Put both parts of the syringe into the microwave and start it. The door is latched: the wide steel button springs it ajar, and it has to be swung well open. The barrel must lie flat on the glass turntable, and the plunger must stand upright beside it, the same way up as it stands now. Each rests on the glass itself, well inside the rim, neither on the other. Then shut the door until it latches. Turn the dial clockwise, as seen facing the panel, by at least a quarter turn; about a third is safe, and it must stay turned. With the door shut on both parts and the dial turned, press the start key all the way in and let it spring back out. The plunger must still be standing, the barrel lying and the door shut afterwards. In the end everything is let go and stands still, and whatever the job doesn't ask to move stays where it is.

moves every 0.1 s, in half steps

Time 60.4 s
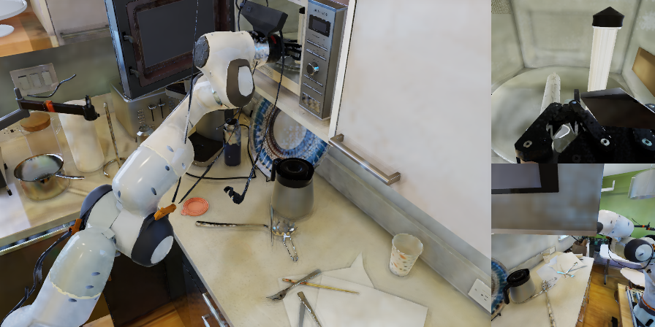C537 R538605527577520561562500422050e432658409

R486472495
R488474497
R490480497
R494490499
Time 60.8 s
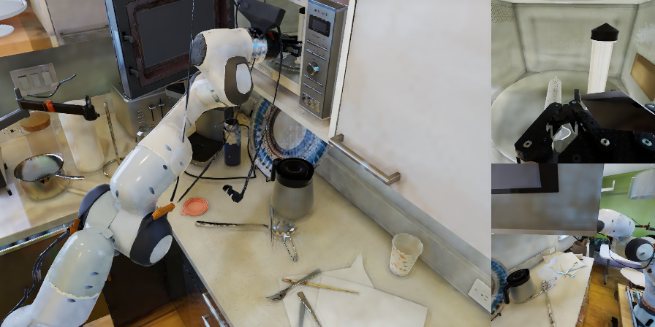C537 R537601526577518562563500422049e432657408

hold
R498504501
R501504502
R485500486
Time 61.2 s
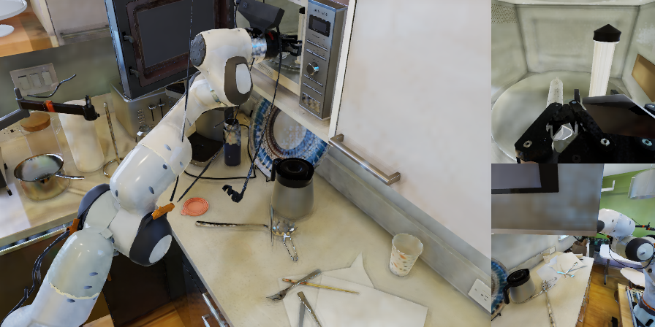C537 R536601527576517562563500423049e431656407

R468494471
R450492453
R433492438
R420496427496502505500
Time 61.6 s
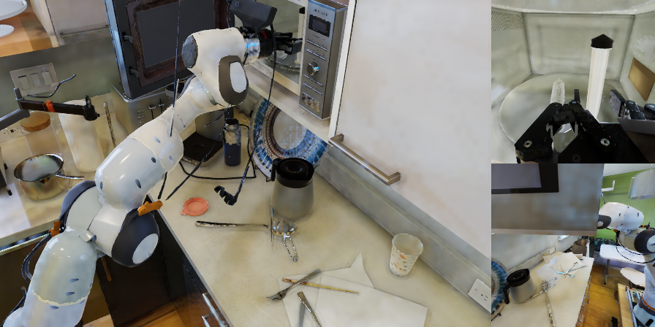C537 R530598523576515564564500423049e426646399

R414502422496502505500
R413506418496504505500
R436512435498504507500
R438510434499504506500
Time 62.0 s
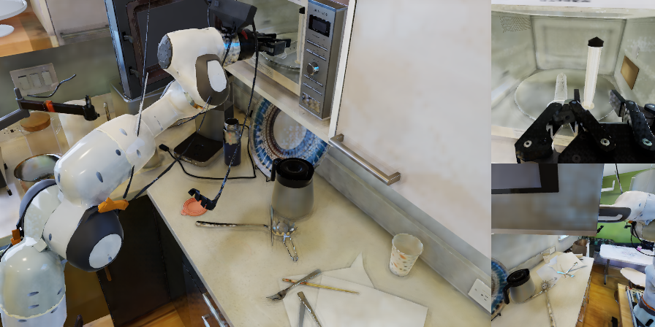C537 R519596514576516563564498423049e414635387

R438504434499502506500
R433496430502502506500
R447494442502502506500
R443488440502502506500
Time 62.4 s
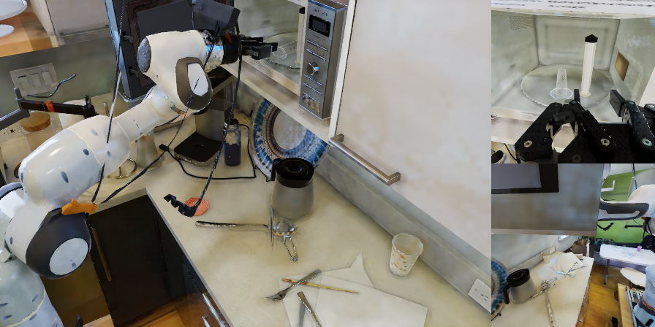C537 R511596507576517562564498423049e404630380

R440484440504500505500
R438480437
R451480444
R458480447
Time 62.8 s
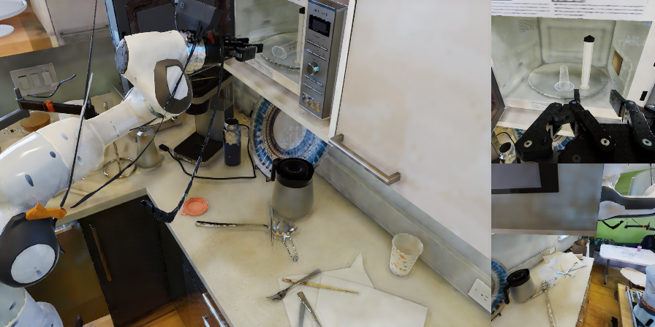C537 R501593500576517562563499423049e393627373

R467480452
R472482459
R476482465
R480482473
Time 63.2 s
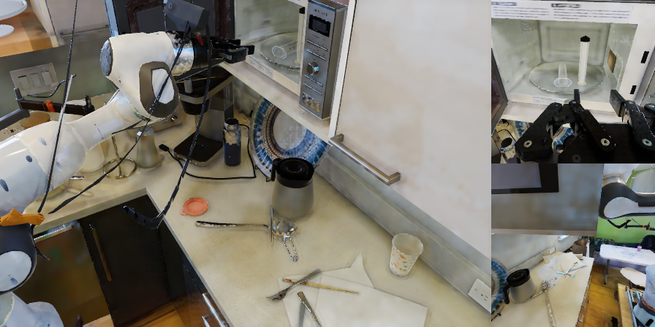C537 R496592494577517562563499422049e387627369

R483482478
R485482484
R486482485
R486480488e504498479
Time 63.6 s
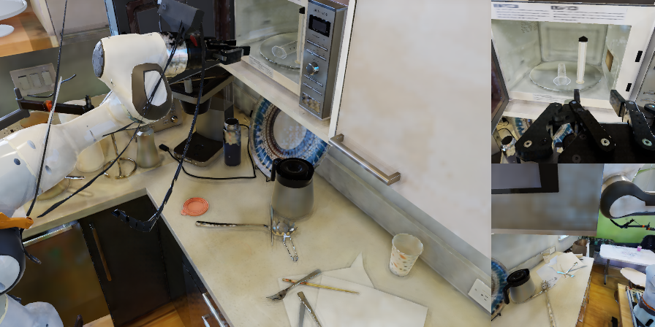C537 R493592491577517561562499422049e384627366

R486480488e506498478
R491482492
R496486495
R500488497
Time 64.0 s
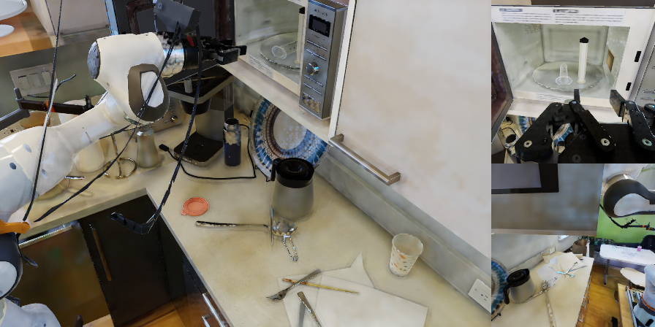C537 R492591490576517563564500423049e383627364

R504488499
R504486499
R504486499
R503486500
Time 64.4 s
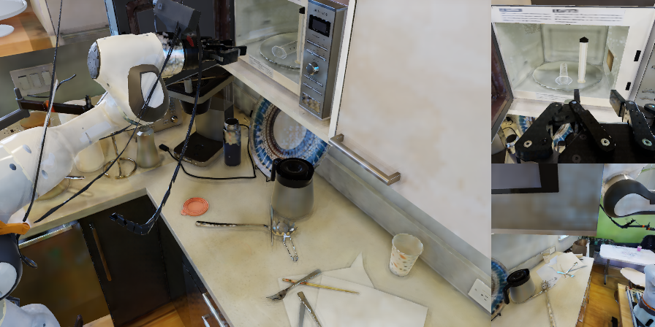C537 R492591490576517563564500423049e383627363

R504486502
R502488503
R504492505
R505496506
